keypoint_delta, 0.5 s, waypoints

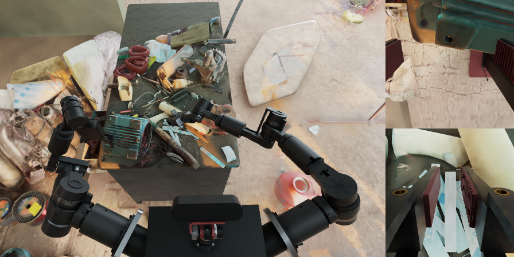R -150 1175 761, -42 76 49, 75 0 66, 22. L -449 1033 510, -1 100 1, 100 1 2, 86. Camera 1213, -1 86 51, 100 2 0

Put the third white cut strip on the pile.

R502441487517513497530513496 L500500500500500500500500500
